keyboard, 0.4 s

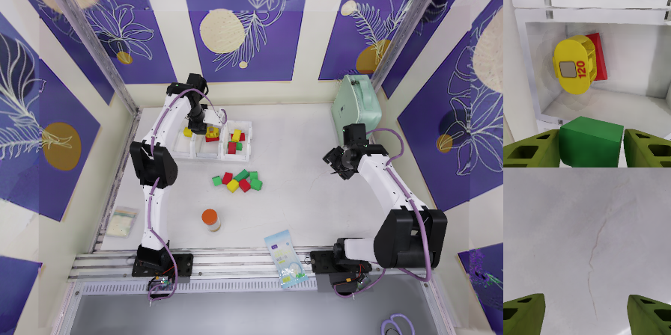R 298 729 434, 0 91 41, 70 29 -65, 50. L -210 712 619, 1 96 29, -5 29 -95, 37. Camera 853, -1 86 51, 100 1 0

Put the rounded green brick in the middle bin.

L> a3 f5 k1 j1 x11
